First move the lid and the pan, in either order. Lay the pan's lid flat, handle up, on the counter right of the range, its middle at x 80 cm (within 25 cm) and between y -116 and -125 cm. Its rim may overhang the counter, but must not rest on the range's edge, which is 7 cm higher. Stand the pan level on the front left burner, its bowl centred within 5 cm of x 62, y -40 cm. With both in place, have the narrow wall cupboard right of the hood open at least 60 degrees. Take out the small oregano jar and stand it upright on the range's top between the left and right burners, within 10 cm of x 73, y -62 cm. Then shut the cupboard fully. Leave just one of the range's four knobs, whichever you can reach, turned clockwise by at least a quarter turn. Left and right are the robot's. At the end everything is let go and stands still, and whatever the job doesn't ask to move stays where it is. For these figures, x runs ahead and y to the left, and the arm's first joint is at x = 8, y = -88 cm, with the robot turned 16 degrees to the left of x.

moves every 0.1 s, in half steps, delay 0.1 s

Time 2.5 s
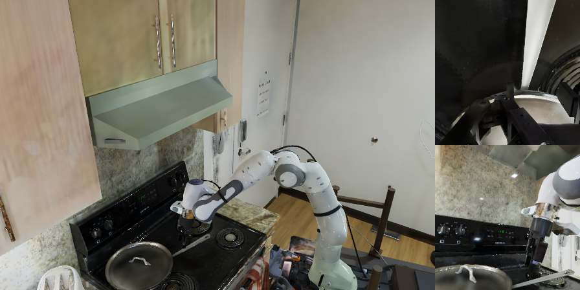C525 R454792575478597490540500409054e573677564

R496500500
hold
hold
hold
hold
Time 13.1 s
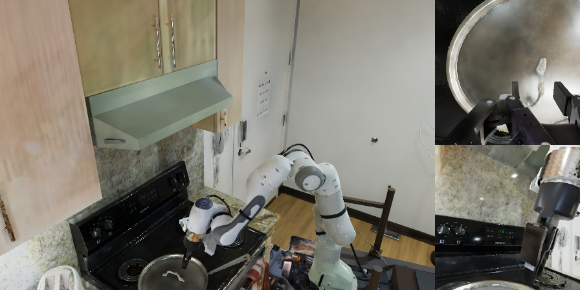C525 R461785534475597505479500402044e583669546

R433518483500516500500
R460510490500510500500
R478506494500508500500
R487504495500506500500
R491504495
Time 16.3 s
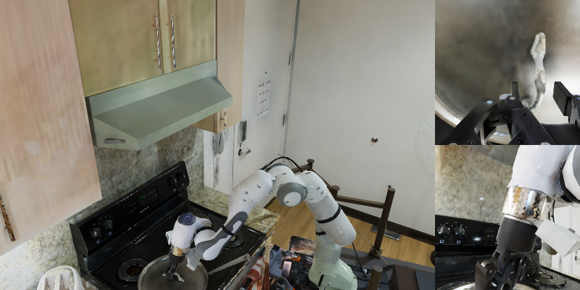C525 R447800533475597508471500404044e566683542

R504500500
R504500500
R504498500
R504498500
R503498499
R503496499
R503496499
R503496499
R503496499
R503496499
R503496499
R503498499
hold
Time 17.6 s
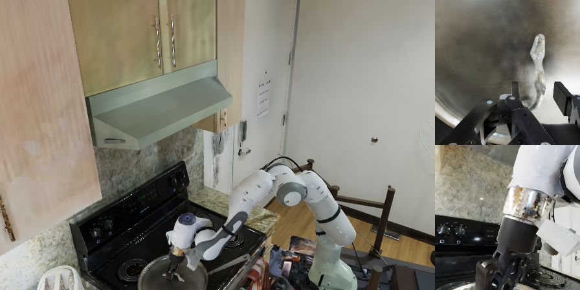C525 R447800533475597507470500404044e566683542

hold
R502500501500500500460
R500500500500500500460
R500500500500500500460
R500500500500500500467
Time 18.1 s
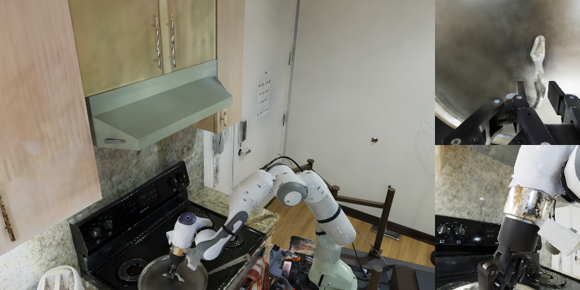C525 R447800533475597507471500404028e567683542

R500500500500500500476
R500500500500500500485
R498500499500500500488
R498500499500500500488
R498500499500500500488
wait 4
R498484499
R498468499
R501430503
R504392509
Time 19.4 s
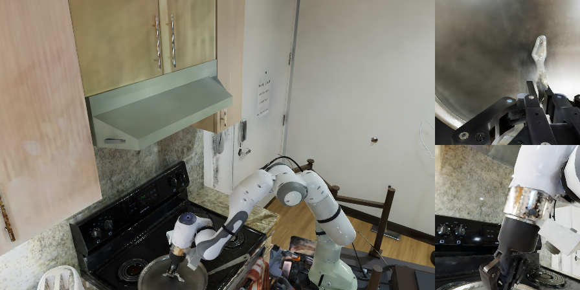C525 R447799533475597507471500404011e567682542

R507384516
R510390522
R509422520
R509454517
R507478511
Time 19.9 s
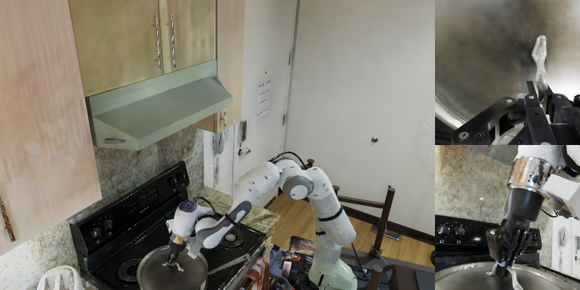C525 R448785534475597507471499404011e572677544

R505486508
R503484507
R500482504
R500480504
R500482504
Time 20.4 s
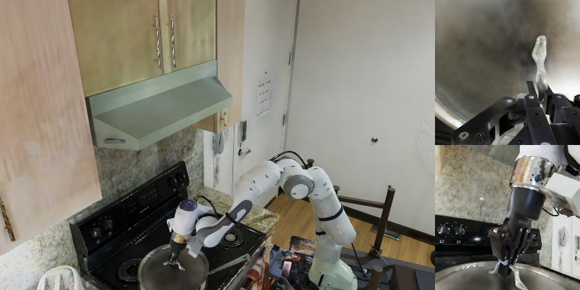C525 R449785535475597507471500404011e573676544

R499488502
R497494501
hold
R497504501
R497504501
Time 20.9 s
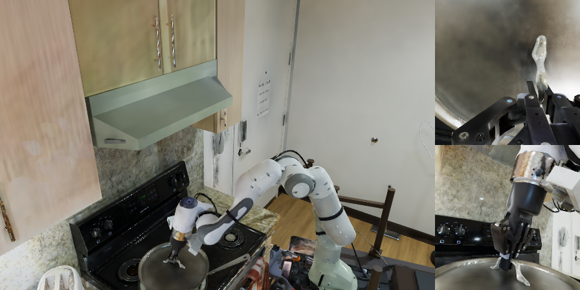C525 R449782535476597507470499404011e574675545

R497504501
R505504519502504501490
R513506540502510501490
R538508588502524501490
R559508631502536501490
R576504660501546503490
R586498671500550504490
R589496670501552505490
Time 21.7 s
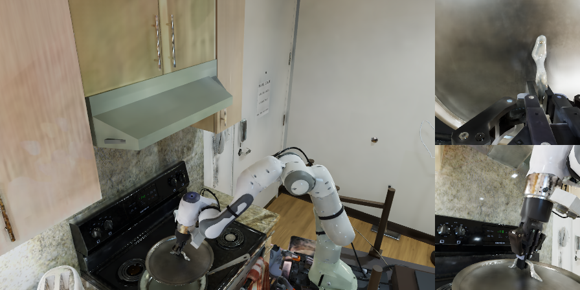C525 R455785554479597511455501410011e577673548

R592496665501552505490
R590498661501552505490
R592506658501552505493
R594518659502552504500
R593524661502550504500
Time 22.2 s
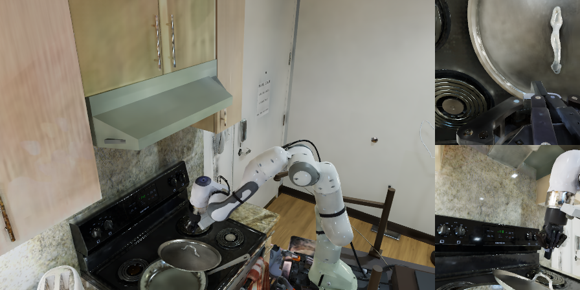C525 R470782587483597517429500429000e584668555

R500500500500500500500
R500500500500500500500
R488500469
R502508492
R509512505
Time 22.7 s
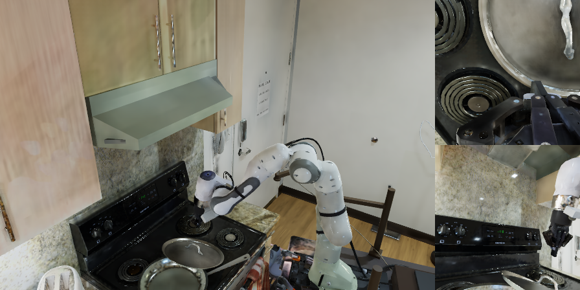C525 R473781596483597518424499435000e587667558

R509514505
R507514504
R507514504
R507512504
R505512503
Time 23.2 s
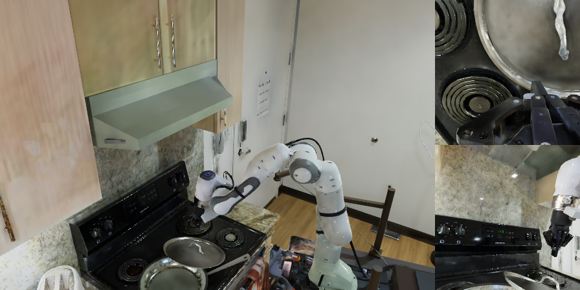C525 R474781597484597518424500435000e587667558

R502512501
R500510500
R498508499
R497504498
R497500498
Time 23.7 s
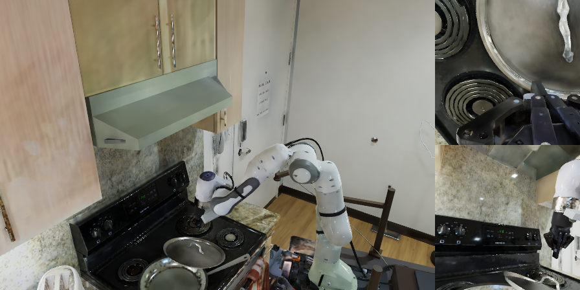C525 R475783597485597518423500436000e586667558

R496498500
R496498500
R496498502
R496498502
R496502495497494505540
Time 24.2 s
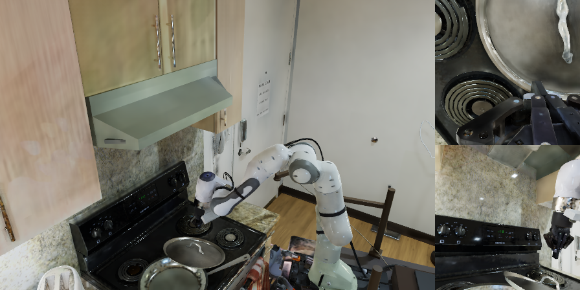C525 R475783597485597518423500436000e586667557

R496506488495490509540
R499518471485480517540
R503528455477470523534
R507534446469462528525
R510534445468458530517
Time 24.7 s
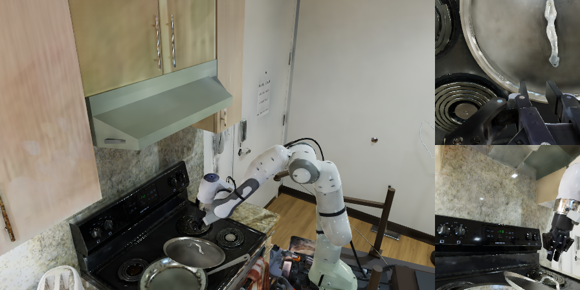C525 R472786593476596510429489430032e586667558

R507538450474462528508
R501542456479466527500
R492548467487476518500
R484554476493484512500
R479550485499490506500
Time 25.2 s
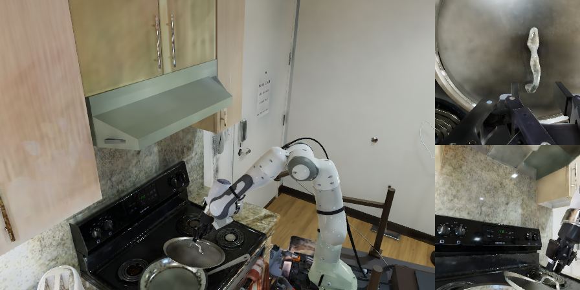C525 R472795584462592489447468422045e585668563

R474544489500494504500
R472530492498496503500
R474518496497498505500
R478508498497498505500
R481502500497498505500
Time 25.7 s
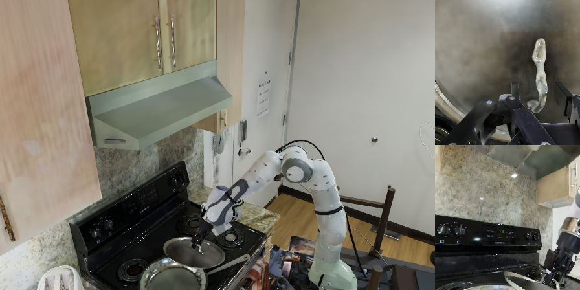C525 R471802582462592489448468420045e580672564

R484498500
R486496501
R487496499
R487496499
R488498500
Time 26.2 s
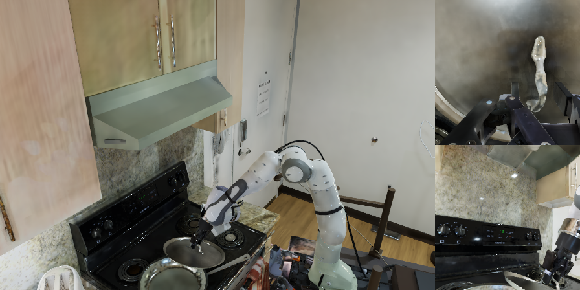C525 R470802582461591488449467421045e579672565

R493500500
hold
hold
hold
hold
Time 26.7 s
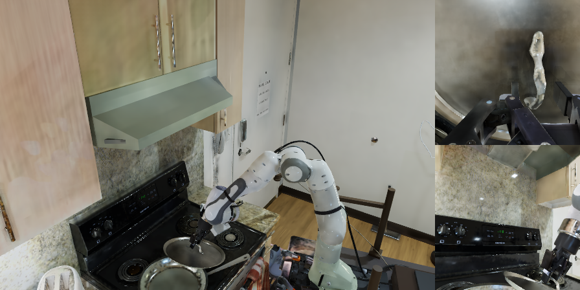C525 R469802582460591487450466420045e579673566

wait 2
R502500501500500500460
R502500501500500500460
R502500501500500500460
R502500501500500500467
R502500501500500500476
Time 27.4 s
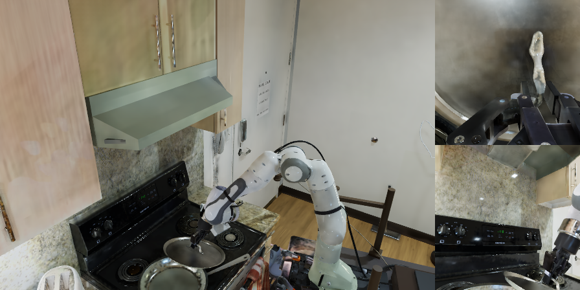C525 R469802582460591487450466420019e579673566

R502500501500500500485
R501498498500500500489
R501498498500500500489
R501498498500500500489
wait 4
R503490499
R503480499
R504452505508502495490
R507426509513504489490
R509406512525508482490
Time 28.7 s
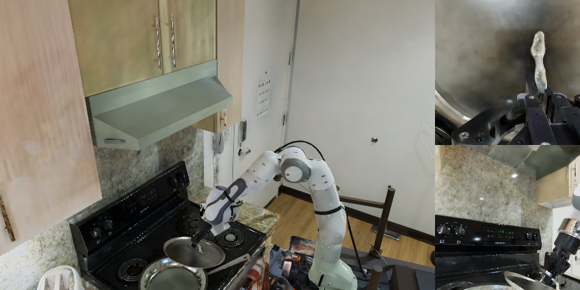C525 R469802583460591487450467420011e579673566

R510394511531514476490
R513394510532516475490
R512400512533518476490
R510420518526516480490
R508436521523514486490
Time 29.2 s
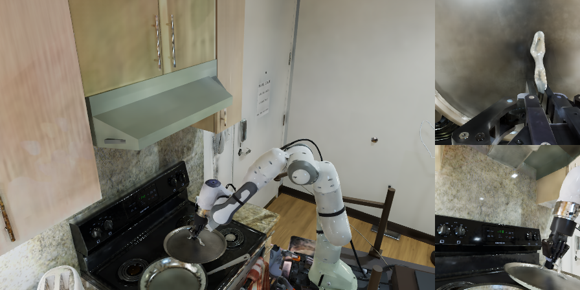C525 R470789584474596507443490418011e584668557

R505454522514510492490
R505464522510508495490
R505470519507506497490
R503470518507506497490
R502470515505504499490
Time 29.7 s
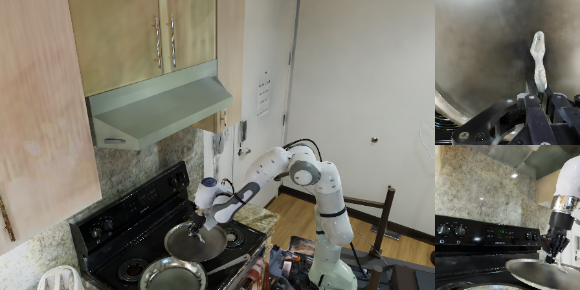C525 R470786585478597513440497420011e586667555

R501470514505504499490
R501474510
R503480507
R503488502
R503498499
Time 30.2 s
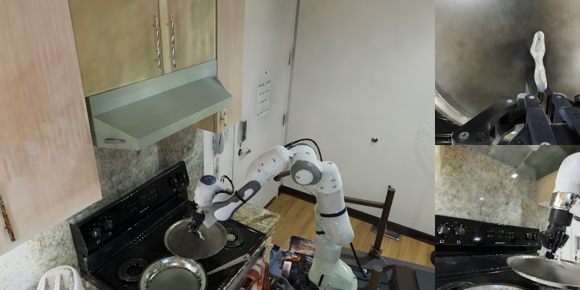C525 R470782587479596516439499421011e587667555

R503502499
R503506499
R503506499
R512506519500506500490
R520508540500512500490
R542510586500526500490
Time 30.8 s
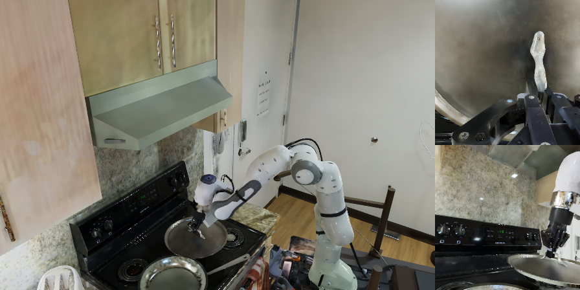C525 R471781588479596516438499422011e587666555

R560510625500538500490
R575510655500548500490
R581510668499552502490
R584508667499552502490
R582508663499552502490
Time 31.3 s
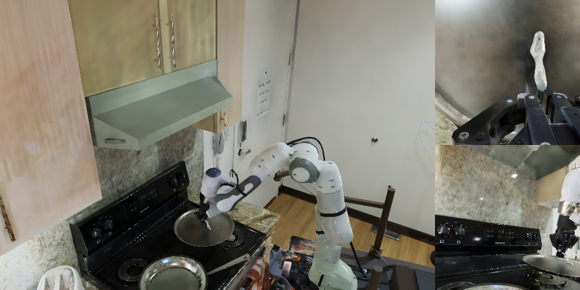C525 R480783609484596521421500438011e588666559

R579510660499552502490
R575512659499552502490
R571516662499554502490
R564520665499554502490
R558520668499554502490
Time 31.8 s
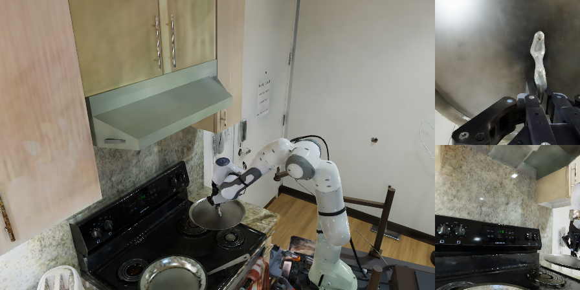C525 R499784644492596526404500471011e589667566

R555520673499554502490
R553520676499554502490
R552522678499554502490
R551524680500554500490
R551524680500554500490
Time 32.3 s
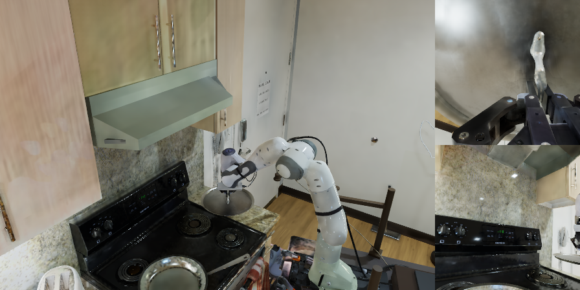C525 R515785674501596527400500506011e583673575

R550532681500554500490
R549538683499554502490
R546568677499550502490
R543594670500548500490
R523642628500534500490
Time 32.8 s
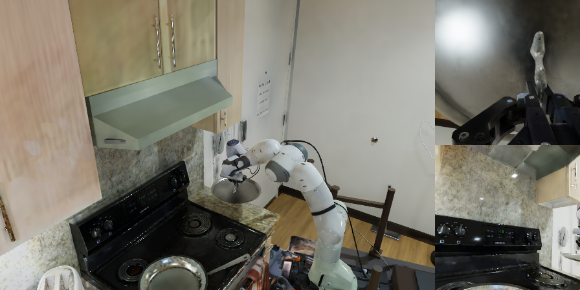C525 R529788705510596525408500540011e576685589

R505680589497522501490
R485696549496512502490
R475694529498506503490
R475654522501502505490
R479616520502500508490
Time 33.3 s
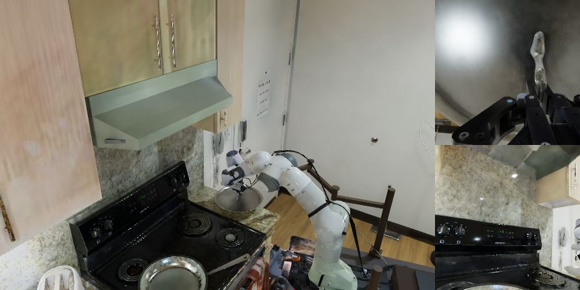C525 R534815716517596522414503551011e570705602

R483574520502500508490
R489548519499500509490
R490532517499500509490
R492526514499502509490
R493526512498502508490
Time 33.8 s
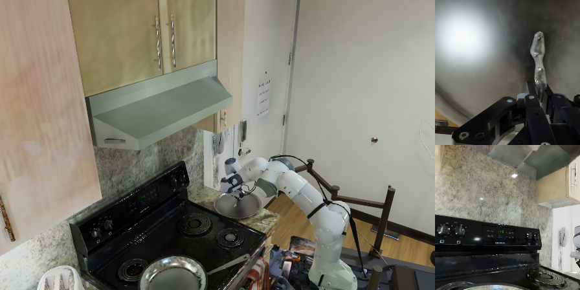C525 R532824717517596524414502551011e568713604

R495528509498502508490
R495530509498500508490
R496532507498500508490
R498528508499500506490
R498520508
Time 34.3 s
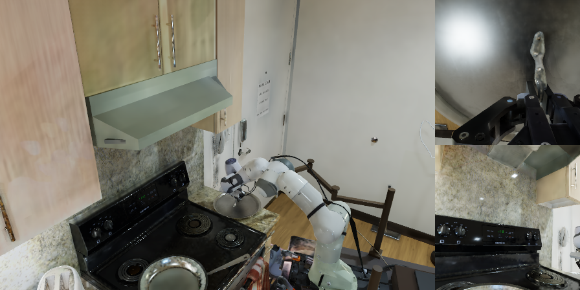C525 R532826718515596523415501552011e568714605

R497508505
R497506501
R497506498
R498506496
R499506497
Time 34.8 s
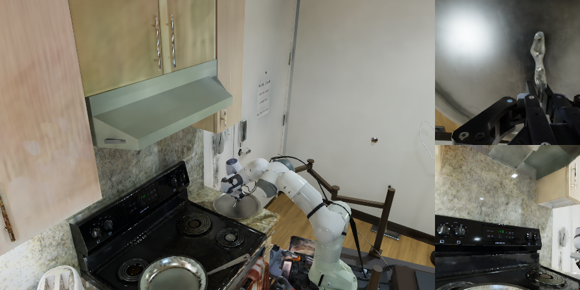C525 R531827719513596523414500552011e569715606

R500506496
R500506496
R500506496498500499539
R500506496498500499539
R502506497498500499538
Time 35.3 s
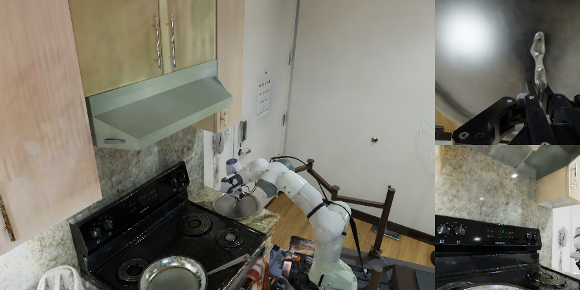C525 R531827719513596523414499551016e569715606

R503504499500500500529
R504498500500500500521
R504496500500500500513
R504496500
R503496499
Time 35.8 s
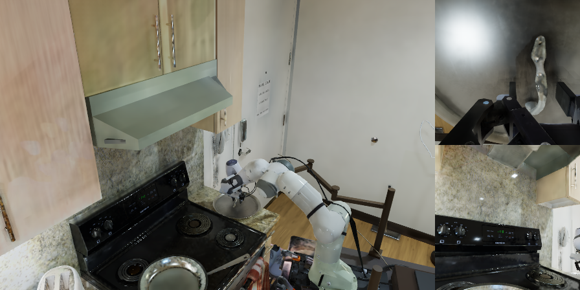C525 R531828719513596523414499551050e569716606

R503496499
R501496498
R501496498
R501496498
R501496498
R501496498
R501472498
R501450498
R501398498504486500500
R506354494512472500500
